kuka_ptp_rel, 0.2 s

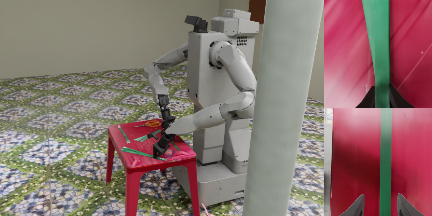R joints -51 -43 96 118 -41 -50 12, 306 38 46, -6 46 -89, 100 -2 -8, 35. L joints 42 67 -81 -107 49 34 5, 478 240 13, 33 -34 -88, -81 -58 -8, 14. Camera 979 1692 870, -33 -88 -34, -94 35 0

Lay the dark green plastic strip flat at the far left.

R: GRIP(34.5)
L: PTP_REL {A1 0.13, A2 0.00, A3 0.03, A4 0.03, A5 -0.13, A6 -0.03, A7 0.18}
L: GRIP(2.5)
